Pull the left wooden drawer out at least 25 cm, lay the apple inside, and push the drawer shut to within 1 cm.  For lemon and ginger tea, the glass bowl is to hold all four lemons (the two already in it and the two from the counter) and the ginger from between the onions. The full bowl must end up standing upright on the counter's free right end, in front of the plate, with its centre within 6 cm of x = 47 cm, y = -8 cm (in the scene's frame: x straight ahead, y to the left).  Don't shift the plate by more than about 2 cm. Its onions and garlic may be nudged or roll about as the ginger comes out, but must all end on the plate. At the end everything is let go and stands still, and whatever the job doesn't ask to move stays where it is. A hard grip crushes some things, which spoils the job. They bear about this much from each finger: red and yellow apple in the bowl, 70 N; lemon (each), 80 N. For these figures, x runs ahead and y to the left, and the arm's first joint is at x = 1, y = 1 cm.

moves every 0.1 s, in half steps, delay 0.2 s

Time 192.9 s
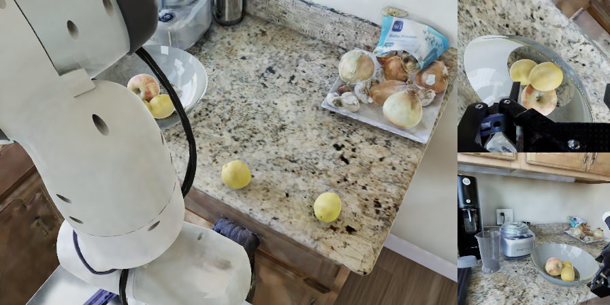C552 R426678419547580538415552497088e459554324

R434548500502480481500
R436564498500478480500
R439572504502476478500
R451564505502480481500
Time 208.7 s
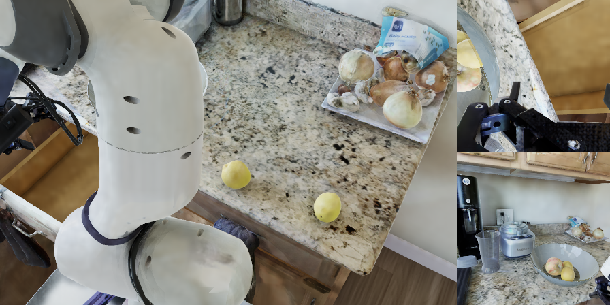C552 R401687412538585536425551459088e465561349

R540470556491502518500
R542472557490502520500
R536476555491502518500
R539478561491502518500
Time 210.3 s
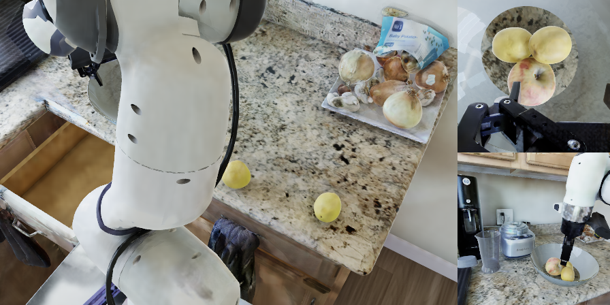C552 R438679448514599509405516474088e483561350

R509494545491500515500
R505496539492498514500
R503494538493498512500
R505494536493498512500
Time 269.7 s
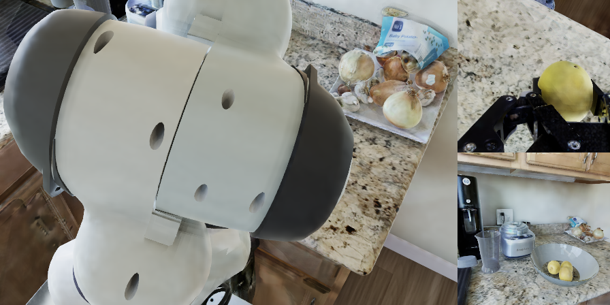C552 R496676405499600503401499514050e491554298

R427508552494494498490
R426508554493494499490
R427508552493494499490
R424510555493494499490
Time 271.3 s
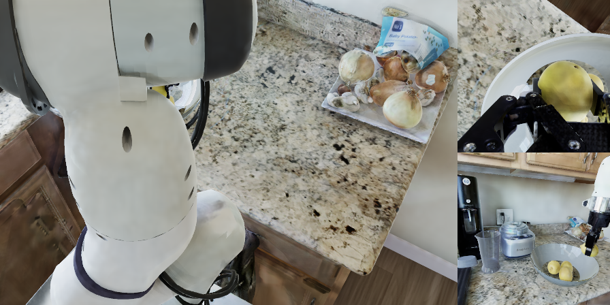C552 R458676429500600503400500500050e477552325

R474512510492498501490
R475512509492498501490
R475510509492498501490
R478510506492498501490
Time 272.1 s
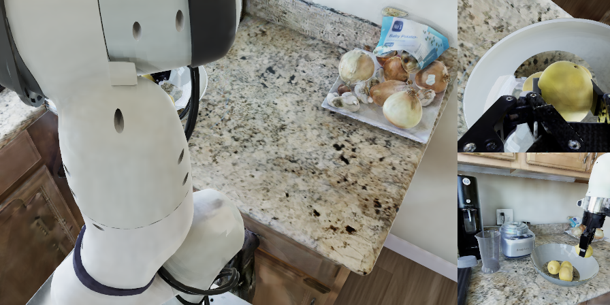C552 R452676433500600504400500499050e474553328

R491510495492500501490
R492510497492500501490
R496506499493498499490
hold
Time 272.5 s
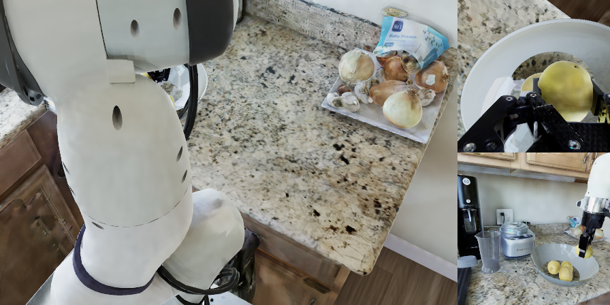C552 R451677433500600501400500500050e473553329

hold
R506498499
R504498498
R505498496
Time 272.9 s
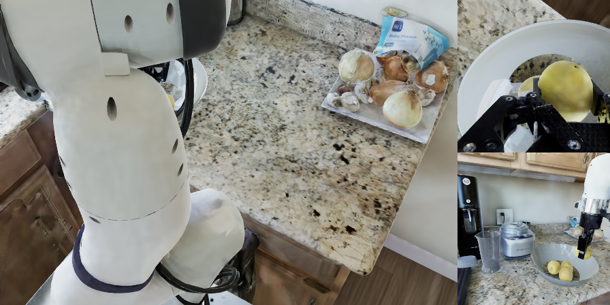C552 R451677433500600499400500499050e472553331

R504498498
R502498497
hold
R498498496
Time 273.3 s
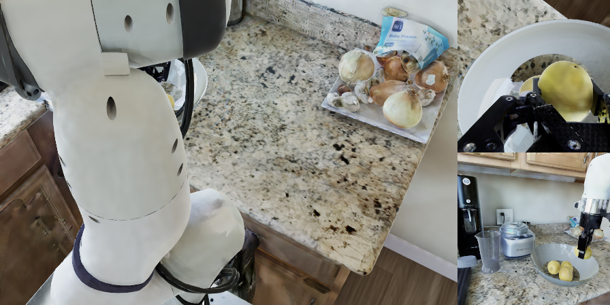C552 R451677433500600499400500499050e472553331

R498498496
R498520496
R498542499
R498564499
R498580506
R498566509
R500564510
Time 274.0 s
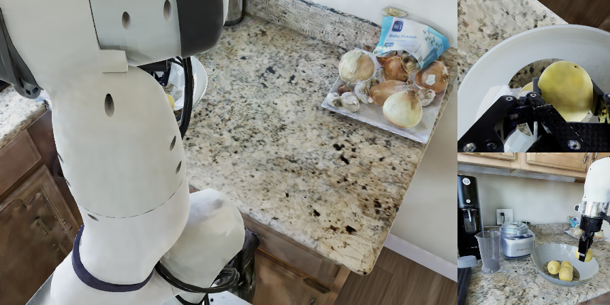C552 R451681432500600498400500499050e471554333

R500556513
R500552513
R501542511
R501538508
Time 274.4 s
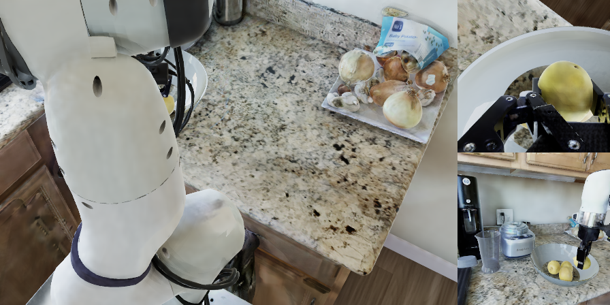C552 R451690432500600497400500499050e467556338

R501534508
R501532508
R501532508
R501532508
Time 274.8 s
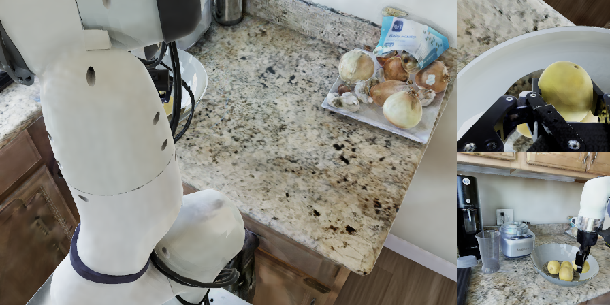C552 R451693432500600497400500499050e466557340

R502532507
R502530507
R502524507
R502518507
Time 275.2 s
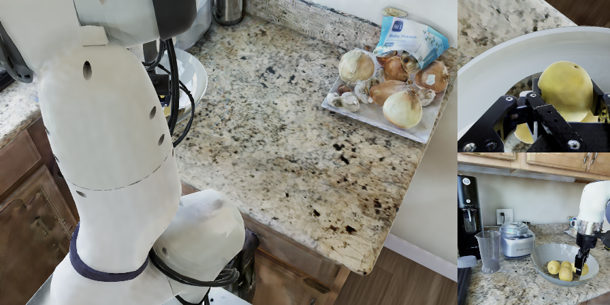C552 R450696432500600497400500499050e465558342

R501514508
R501510508
R502510507
R503506502
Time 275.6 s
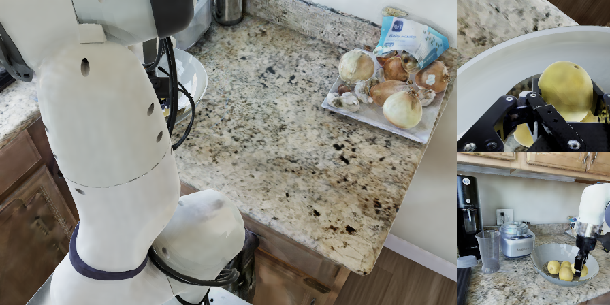C552 R450698433500600498400500499050e464558343

R502504501
hold
hold
hold
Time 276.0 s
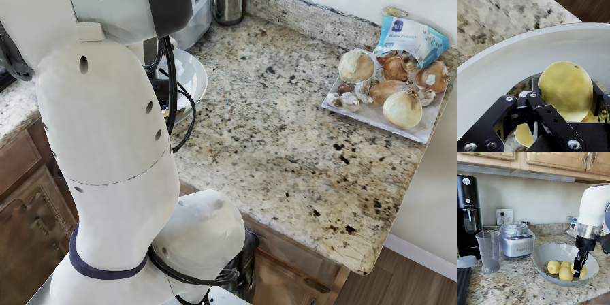C552 R451699433500600499400500499050e464558344

R500498500500500500538
R500498500500500500538
R500498500500500500538
R500498500500500500530
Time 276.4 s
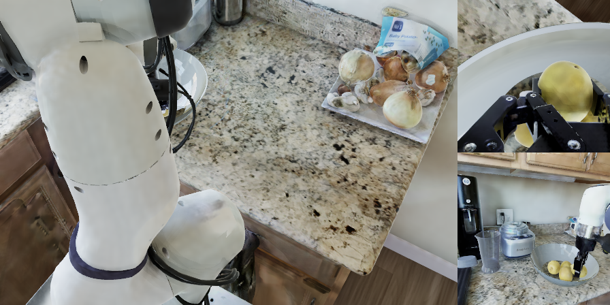C552 R451699433500600499400500499054e464558344

R501458498500500500520
R503418500500500500511
R524388501501500498500
R548370499502500497500
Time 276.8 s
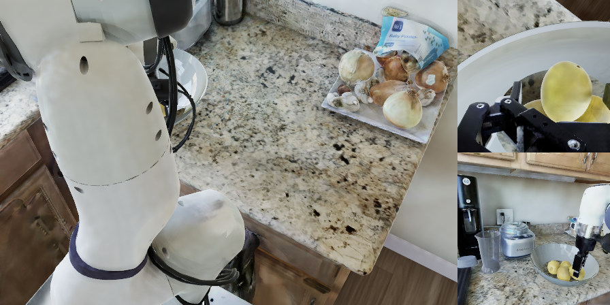C552 R451698434500600500400500498087e464558343

R578394497506500495500
R596426496509498492500
R595458492507498491500
R595484488507494491500
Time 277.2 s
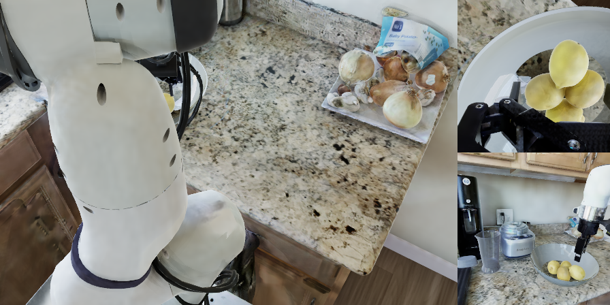C552 R456682437500600505400500496088e471554334

R595496492509492492500
R591502497511492493500
R594502499512492491500
R597502502512492491500
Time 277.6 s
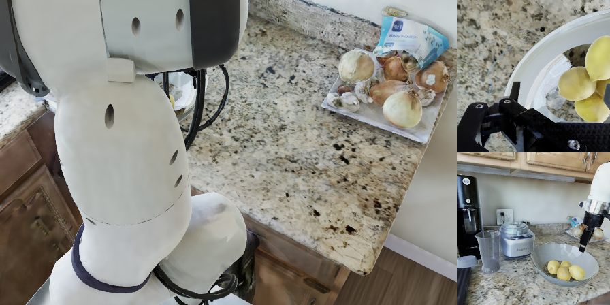C552 R472679437503599510400504494088e476553330

R590500501512492491500
R592498503512492491500
R593498504513492493500
R589498503512492494500
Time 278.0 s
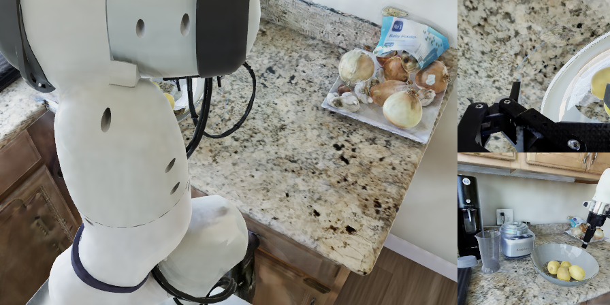C552 R484679439506599515401507492088e478553329

R592500503511492493500
R593500504512492491500
R586502506511492493500
R591504507511492493500
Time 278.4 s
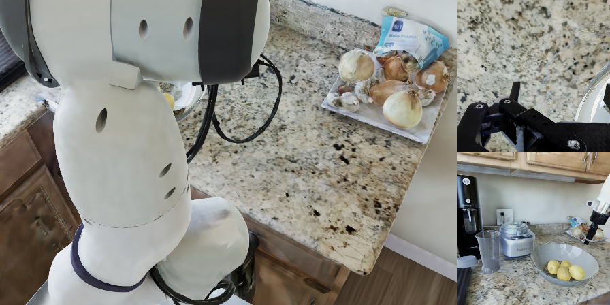C552 R497679440508597522401510490088e480553329

R594508509511492493500
R590510511511492493500
R593510514512492491500
R595510515512492491500
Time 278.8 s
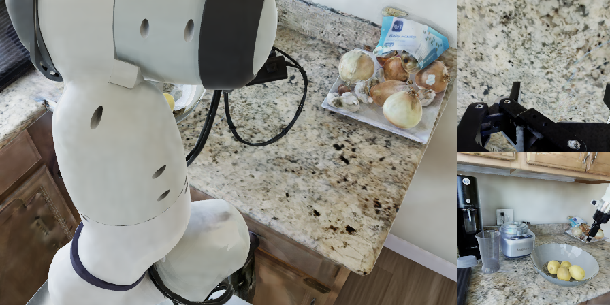C552 R510678441509595528402513487088e481553329

R590510514509492492500
R595510515510492490500
R600506521510492490500
R594506525510492490500
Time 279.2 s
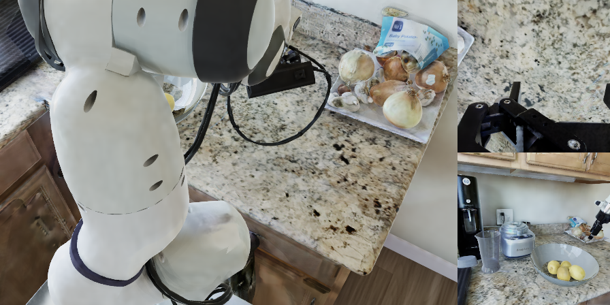C552 R523679442510593535403516485088e481554333

R595506528509492489500
R596508533509492489500
R590508534510492490500
R592510538506492492500
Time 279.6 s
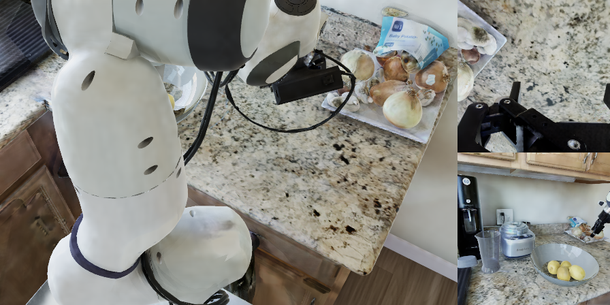C552 R537680443512590541404520483088e481556339

R595512541502490494500
R587512542500490497500e533532556
R586514546496490502500e538536559
R586516546494490505500
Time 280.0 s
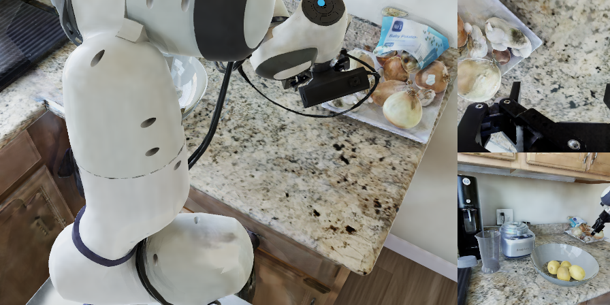C552 R551680445515588545405525482088e483559345

R581516545494488505500
R585520548492488504500
R585522550492488504500
R580524550491488505500
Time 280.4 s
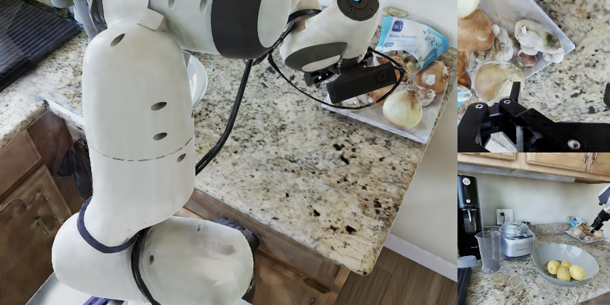C552 R564681449512589544405524479088e488563352

R583524549489488504500
R585524548489488504500
R581524545490488503500
R560522536490490503500
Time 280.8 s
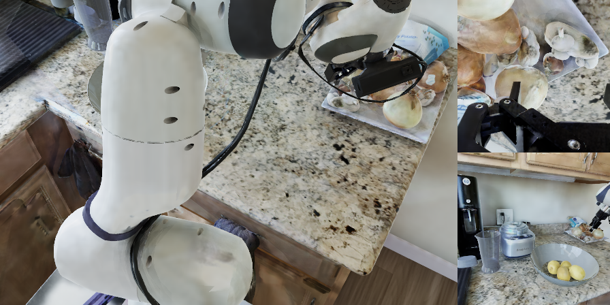C552 R577683454508590542406521474088e495570359

R551520532492490501500
R542518530492490501500
R536514528493490502500
R533514523492492504500
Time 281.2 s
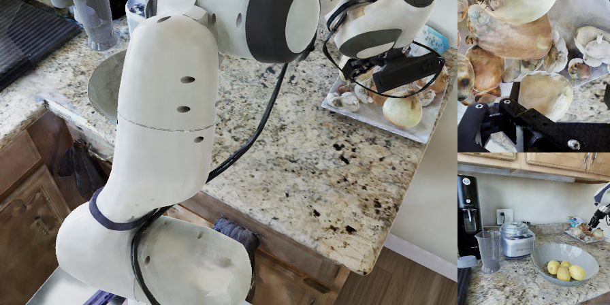C552 R585685457507591541406520472088e499575364

R528514519493492502500
R524512518493492502500
R519512517492492501500
R516512515492492501500
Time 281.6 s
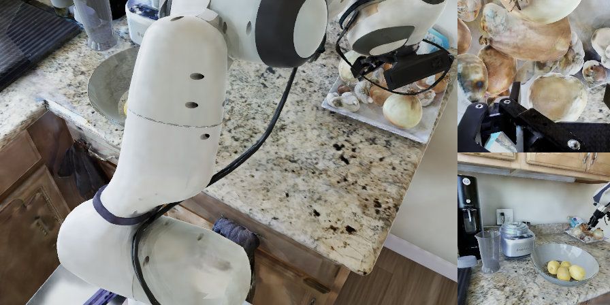C552 R591685460505591540406519470088e503579366

R516512515493494502500
R513512513493494502500
R508512509493496502500
R502510507493496502500
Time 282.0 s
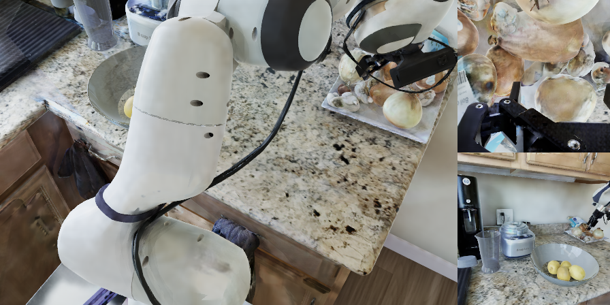C552 R594686461505592540407519469088e504581368

R497510508493496502500
R494508505493496502500
R494508505493496502500
R496506505494498501500
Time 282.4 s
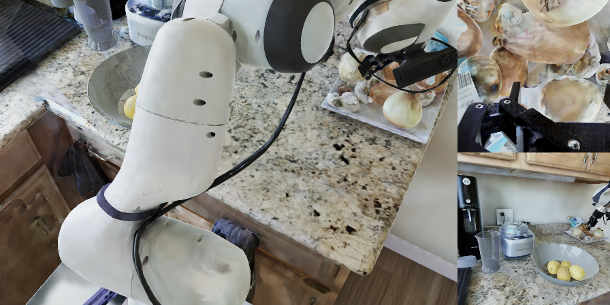C552 R595686462505592539407518468088e505583368

R499504502
hold
hold
hold
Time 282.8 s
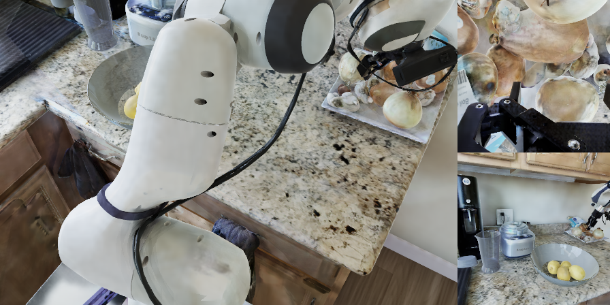C552 R594687462503593537408517466088e505584369

hold
hold
hold
hold
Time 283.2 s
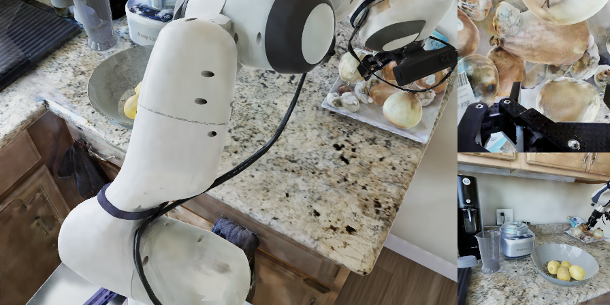C552 R594687462504593537407517466088e506584369

hold
R495512509500500500464
R497526518500500500464
R497532520500500500466
R501536521500500500477
R503534522502500501488
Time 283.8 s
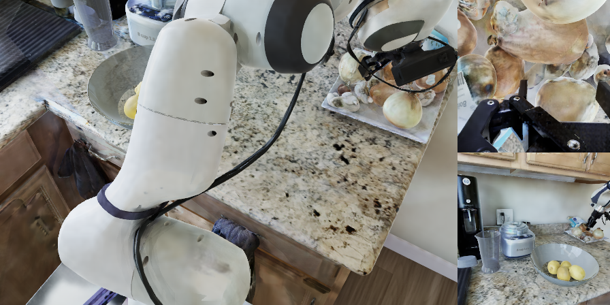C552 R594688463503593536407517466069e506585370

R506532522
R506530522
R506528522
R506526522507502501500
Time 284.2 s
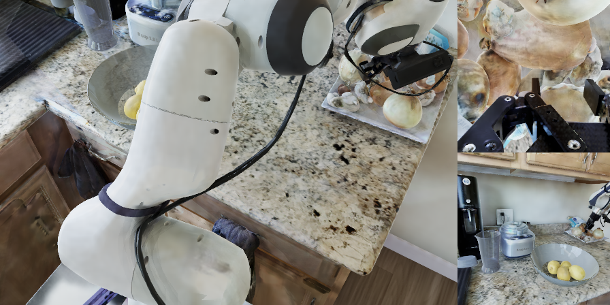C552 R593693464503594535408516465052e506588372

R507524523507502501500
R508520522507502501500
R510518520508502499500
R511520519508502499500
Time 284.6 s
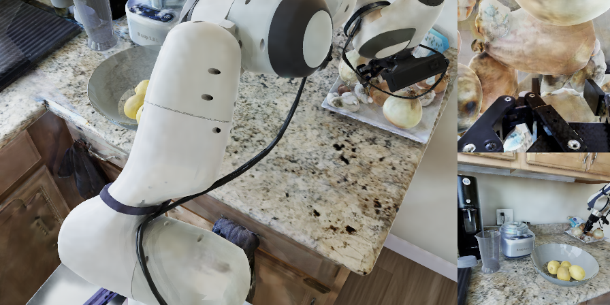C552 R593697465503594534408515465052e507590373

R511522519507502501500
R511522516507502501500
R509522515506502499500
R506522512506502499500
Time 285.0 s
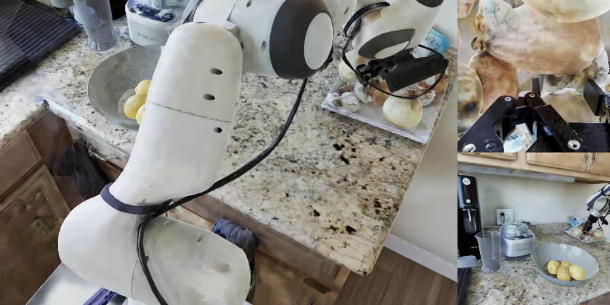C552 R593698467503594534408516465052e507592374

R504522511506502499500
R504522511506502499500
R504522511506502499500
R504522508
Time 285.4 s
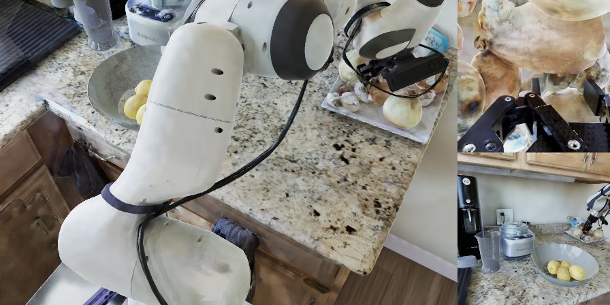C552 R594698467503594535408516465052e508592374

R501520506
R496516502
R492514501
R492512501
